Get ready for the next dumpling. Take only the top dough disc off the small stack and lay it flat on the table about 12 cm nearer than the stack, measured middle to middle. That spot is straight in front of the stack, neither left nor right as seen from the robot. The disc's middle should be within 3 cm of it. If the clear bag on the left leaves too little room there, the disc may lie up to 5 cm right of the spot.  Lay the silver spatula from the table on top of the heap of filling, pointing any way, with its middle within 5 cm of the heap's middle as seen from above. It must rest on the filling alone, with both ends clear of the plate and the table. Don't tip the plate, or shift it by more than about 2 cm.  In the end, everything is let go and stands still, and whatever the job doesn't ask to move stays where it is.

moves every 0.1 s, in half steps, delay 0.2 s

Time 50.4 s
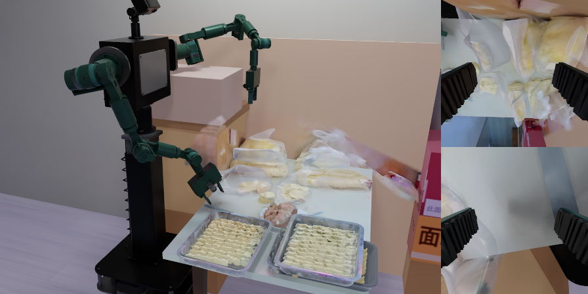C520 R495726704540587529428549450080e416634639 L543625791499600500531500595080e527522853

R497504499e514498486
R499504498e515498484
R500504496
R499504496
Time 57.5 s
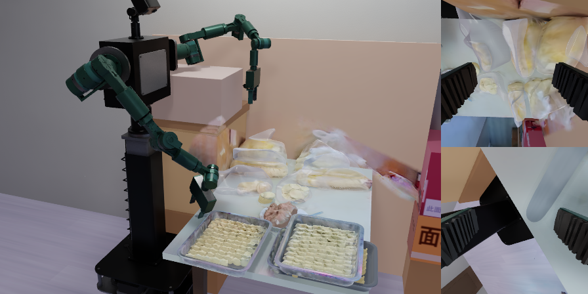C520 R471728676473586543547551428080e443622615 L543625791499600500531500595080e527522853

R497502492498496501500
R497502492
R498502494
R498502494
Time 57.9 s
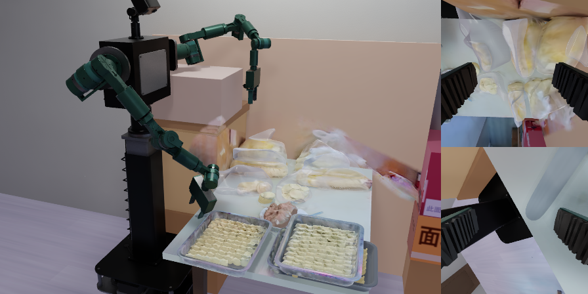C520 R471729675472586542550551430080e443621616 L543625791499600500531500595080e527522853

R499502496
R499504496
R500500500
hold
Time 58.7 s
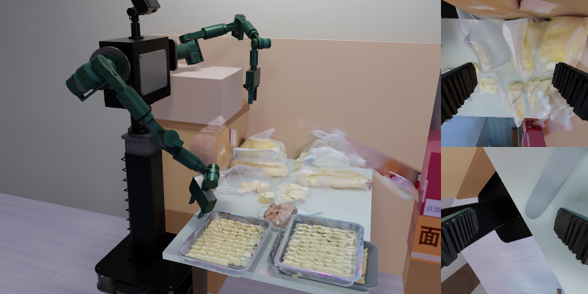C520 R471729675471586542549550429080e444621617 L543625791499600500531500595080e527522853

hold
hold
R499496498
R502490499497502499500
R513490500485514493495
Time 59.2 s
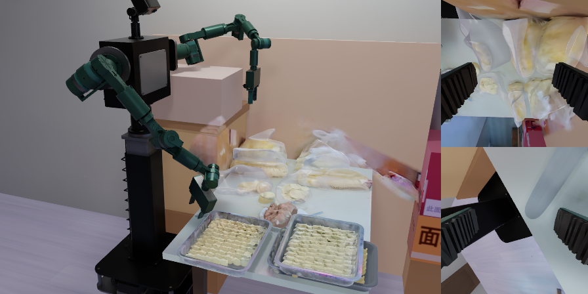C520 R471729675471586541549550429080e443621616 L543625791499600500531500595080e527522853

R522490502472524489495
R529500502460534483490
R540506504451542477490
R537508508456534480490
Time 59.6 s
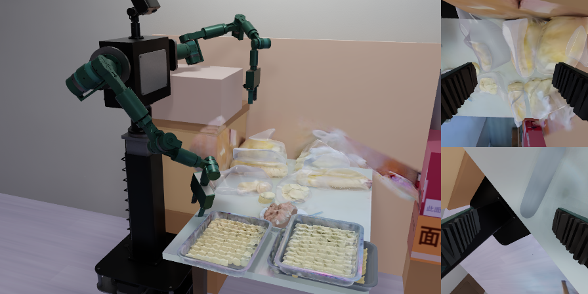C520 R474727674481594529539534415074e441623613 L543625791499600500531500595080e527522853

R531508508464530483490
R517506506479518490490
R507504506492504496490
R503502503497502499490
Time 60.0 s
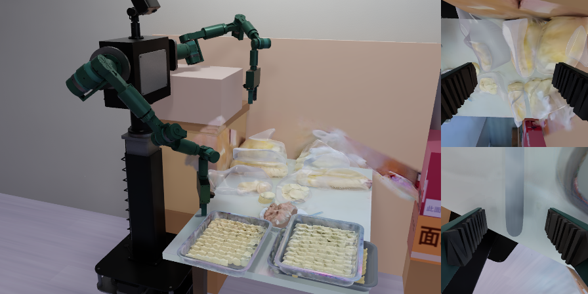C520 R480730675498600502517503401059e443620625 L543625791499600500531500595080e527522853

R502500499500500500490
R501500502500500500494
hold
hold
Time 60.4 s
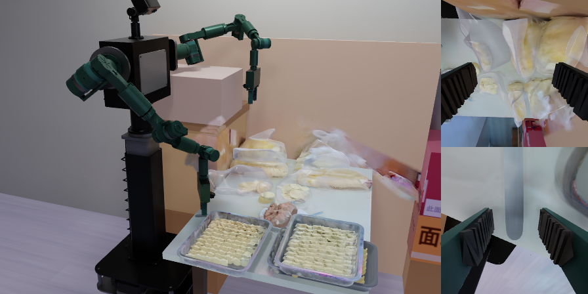C520 R481730675499600499515499401046e443619629 L543625791499600500531500595080e527522853

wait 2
R505506502500500500495
R508510505500498500495
R508510505500498500494
R508510505500498500495
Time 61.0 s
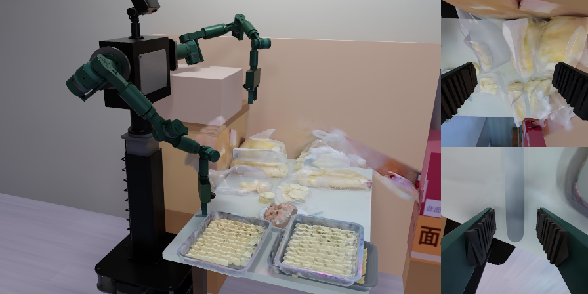C520 R481731675499600499516500401041e444617631 L543625791499600500531500595080e527522853

R506504504
R502498506
hold
Re495508493
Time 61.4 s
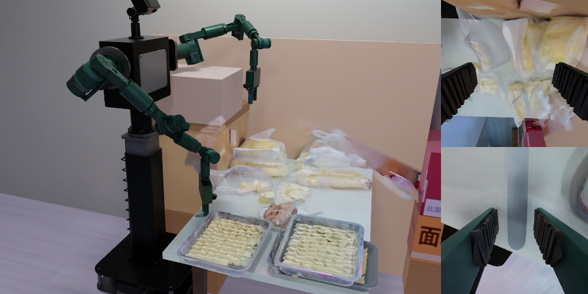C520 R483733676499600499517499401036e445613637 L543625791499600500531500595080e527522853

R499502498
hold
R497504497
R497504499
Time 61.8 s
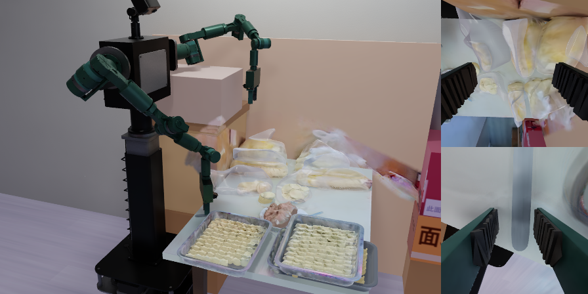C520 R483732677500600500517500401036e445614637 L543625791499600500531500595080e527522853

R497504499
R497502499
R499502496
R499504496
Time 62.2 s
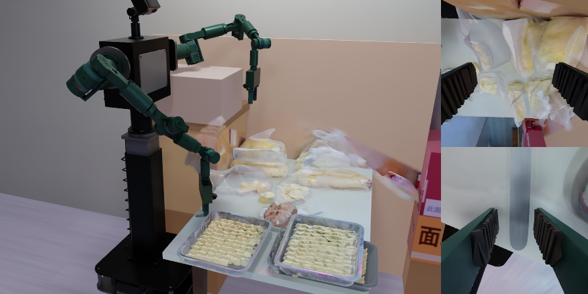C520 R483733676499600500517500401036e444614637 L543625791499600500531500595080e527522853

R499504496
R499504498
R497504497
R498504494e492514490
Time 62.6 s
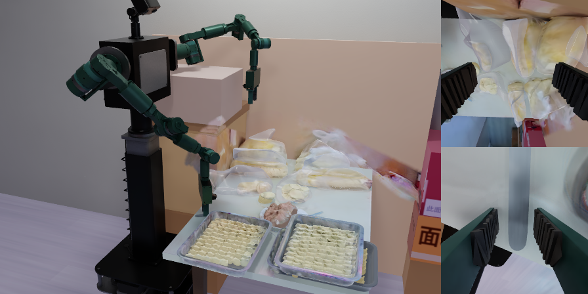C520 R482734676499600500517500401036e444615636 L543625791499600500531500595080e527522853

R499504496
R499504496
R499504496
R499504496
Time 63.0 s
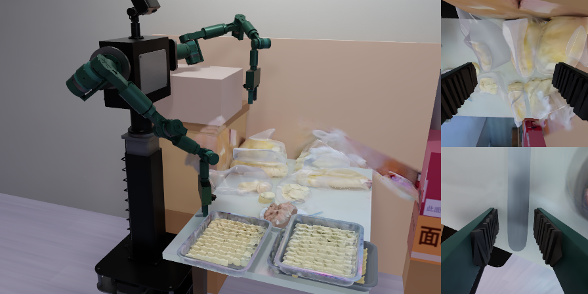C520 R482734676500600500517500401036e443616636 L543625791499600500531500595080e527522853

R500500500
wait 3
R499502496
R499502496
R499502496500500500495
R499502498500500500495
R501500497500500500490
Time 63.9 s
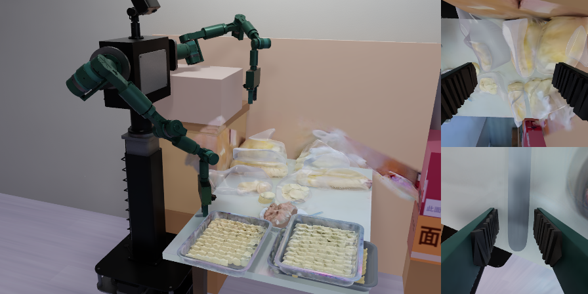C520 R482734676500600500517500401035e443616635 L543625791499600500531500595080e527522853

R499500498500500500490
R501502497500500500490
R501502497500500500490
R499500498500500500490
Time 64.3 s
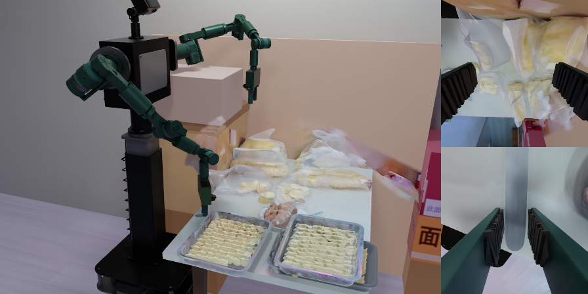C520 R482734676500600500517500402024e443617635 L543625791499600500531500595080e527522853

R499502498500502500490
R499502498500502500495
R500500500500500500495
R499502498500500500495
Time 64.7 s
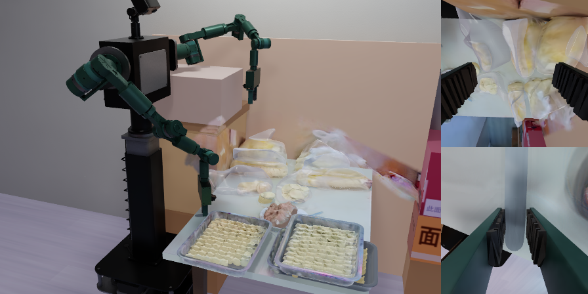C520 R482734676500600500517500402022e443617635 L543625791499600500531500595080e527522853

R499502498500500500505
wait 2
R499496498
R499492498500498500500
R497490499500480500500
R498486501499462498500
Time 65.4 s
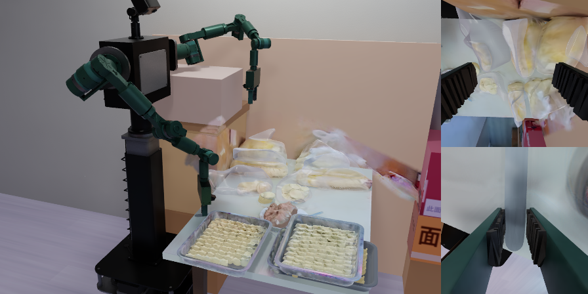C520 R481734676499600500518500402022e443617634 L543625791499600500531500595080e527522853

R496490501499444498500
R496494501500428500500
R498494501500422500500
R498496501499420498500
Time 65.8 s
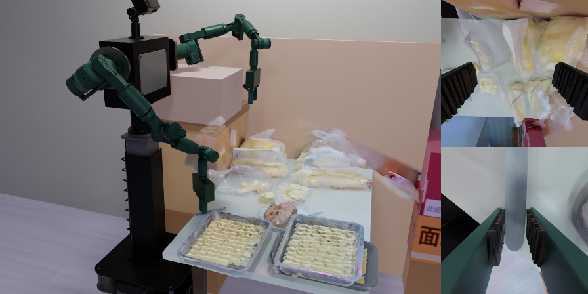C520 R480732677499600500552500414022e442619631 L543625791499600500531500595080e527522853

R499496503499418498500
R501498502499418498500
R503498501499418498500e492508501
R501498502500420500500e492508501
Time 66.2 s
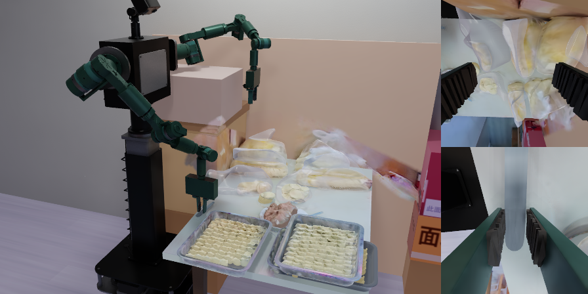C520 R478731677499600500593501463022e442619630 L543625791499600500531500595080e527522853

R503498501500422500500
R504500499499420498500
R506500498499420498500
R506500498500420500500
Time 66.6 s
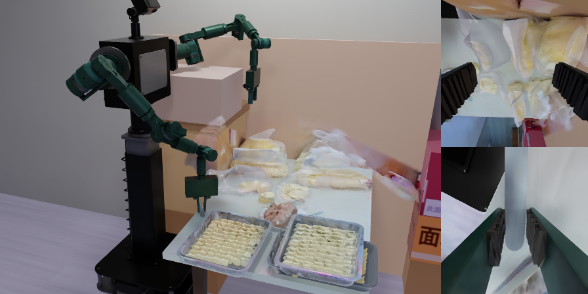C520 R478731677499600500596501527022e442619630 L543625791499600500531500595080e527522853

R506500500500418500500
R508500497500418500500
R509500495502418499500e496504500
R511502494502420499500e495506498
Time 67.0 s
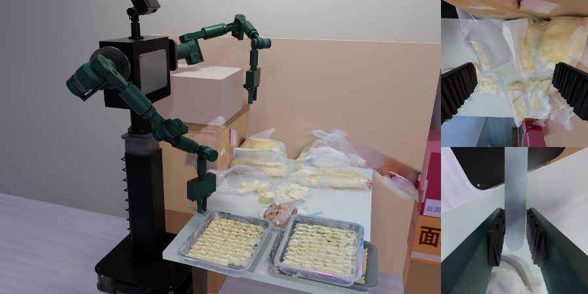C520 R478732677499600499560501580022e443618631 L543625791499600500531500595080e527522853

R511504490499424498500
R513506489499426498500
R514508491500444500500
R508508493500464500500
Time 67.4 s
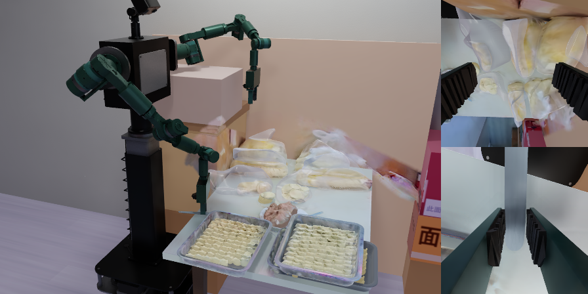C520 R480732675499600500501500600022e443617632 L543625791499600500531500595080e527522853

R504506499500482500500
R502506499500494500500
R501502502500498500515
R499500503500500500515
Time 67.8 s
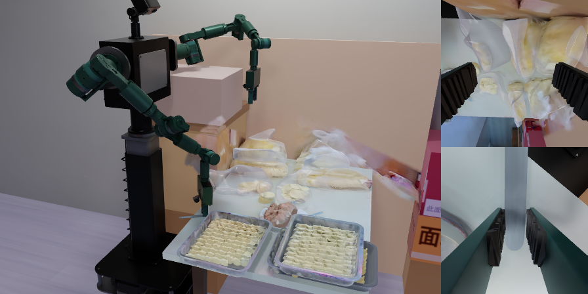C520 R482734674499600500477500597022e445615635 L543625791499600500531500595080e527522853

R501500502500500500508e495512491
Re495510491
hold
hold
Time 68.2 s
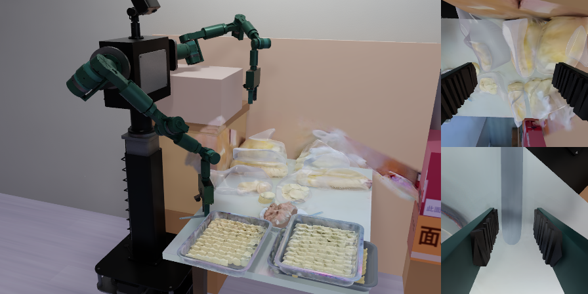C520 R483733675500600500477500597036e444614636 L543625791499600500531500595080e527522853

hold
hold
hold
hold
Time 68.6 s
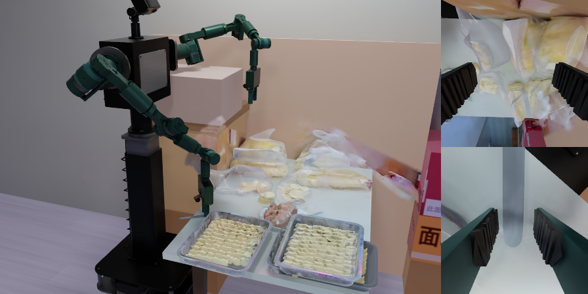C520 R483734675499600500477500597036e444615636 L543625791499600500531500595080e527522853

hold
hold
R499494498502502499500e492522471
R497488499501506497500e489530457
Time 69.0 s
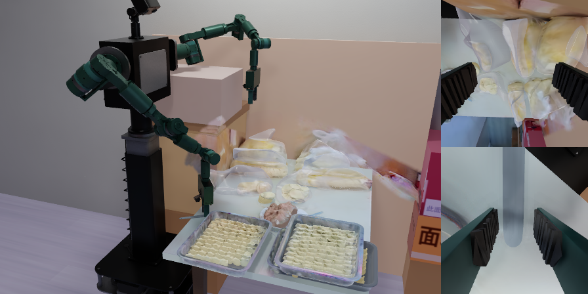C520 R483734675499600500477500597036e444616635 L543625791499600500531500595080e527522853

R490486491505526492500
R487482488512544487500
R478488480517560483500
R475494477520574478500
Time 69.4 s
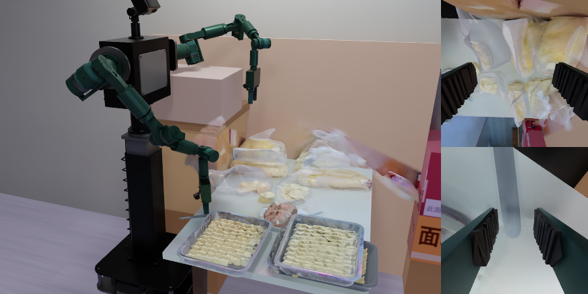C520 R483730675505600504492496600036e439623624 L543625791499600500531500595080e527522853

R473496478521578475500
R473494478523580477500
R470496481528578479500
R469496486533576479500
